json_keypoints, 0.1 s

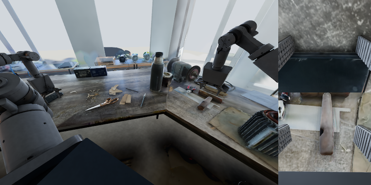R 669 -118 137, 47 -18 -86, -36 -93 0, 81. L 217 839 3, 0 -1 -100, -99 -17 0, 80. Base. Head 29 35. Camera 48 27 460, 72 39 -58, 48 -88 0
{"right": {"points": [613.0, -96.6, 240.4, 687.4, -71.1, 136.7, 651.3, -165.1, 136.6]}, "left": {"points": [216.9, 839.7, 123.0, 168.0, 830.7, 3.0, 266.2, 847.5, 3.1]}, "base": [0.0, 0.0, 0.000], "head": [0.502, 0.620]}

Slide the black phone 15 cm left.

{"right": {"points": [612.9, -96.5, 240.4, 687.4, -70.9, 136.8, 651.4, -164.9, 136.6]}, "left": {"points": [216.0, 839.1, 131.9, 166.0, 830.1, 12.1, 265.1, 846.8, 11.7]}, "head": [0.501, 0.618]}
